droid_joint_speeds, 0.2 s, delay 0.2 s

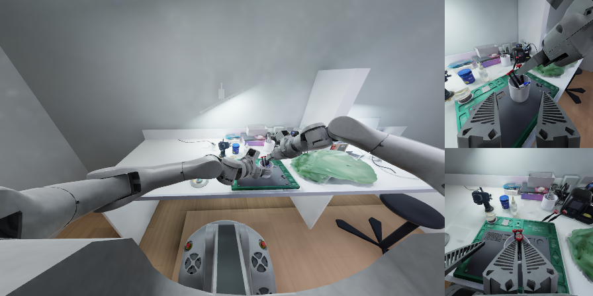R joints -48 -70 -35 -115 106 -51 -41, 374 -260 149, 66 13 -74, 19 -98 0, 7. L joints 32 30 78 -111 -76 28 39, 316 -196 127, 64 -58 -50, -67 -74 0, 117. Base. Camera -236 28 577, 87 -1 -50, -2 -100 0

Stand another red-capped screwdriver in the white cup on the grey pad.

[-0.02, -0.01, 0.00, -0.01, -0.01, 0.01, 0.01, 1.00, 0.00, 0.00, 0.00, 0.00, 0.00, 0.00, 0.00, 0.01, 0.000, 0.000, 0.00]
